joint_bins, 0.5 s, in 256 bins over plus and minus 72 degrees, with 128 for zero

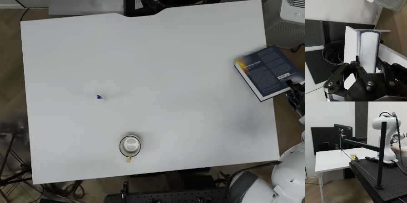R joints -35 68 -28 -73 101 112 144, 591 -527 136, 80 24 -55, -53 -15 -84, 45. Camera 527 79 1237, 4 -1 -100, -9 -100 1

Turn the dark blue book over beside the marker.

143 121 119 129 112 139 136 16
